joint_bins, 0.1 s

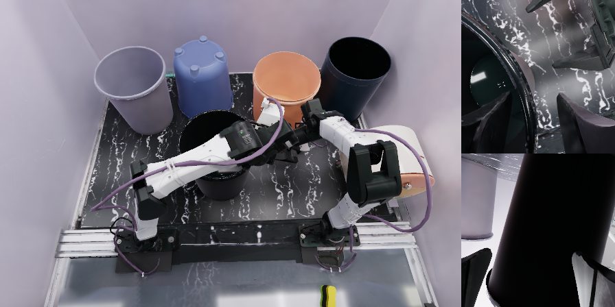R joints 9 95 60 -44 -51 91, 287 -106 145, 2 78 -63, -97 -14 -20, 88. L joints -70 110 119 -72 -34 -40, 215 -63 253, 67 -17 -72, -32 -94 -7, 48. Camera -160 20 937, 47 0 -88, -2 -100 -1

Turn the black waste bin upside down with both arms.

128 130 127 129 127 128 253 128 129 131 126 125 128 141
